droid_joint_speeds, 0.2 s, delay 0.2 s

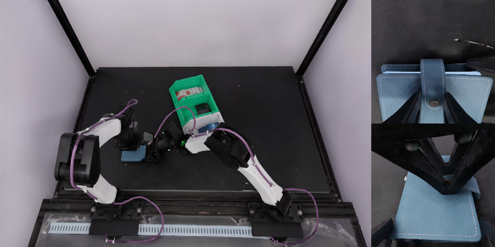R joints 55 139 82 24 -37 -14, 247 224 17, -12 89 -44, 99 7 -12, 77. L joints -5 91 49 -45 1 -7, 257 274 36, 4 -4 -100, 2 -100 4, 19. Camera -170 11 970, 51 3 -86, 2 -100 -2

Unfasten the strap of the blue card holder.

[0.00, 0.00, 0.00, 0.00, 0.00, 0.00, 0.27, 0.03, 0.46, 0.54, -0.57, 0.05, 0.03, 0.87]
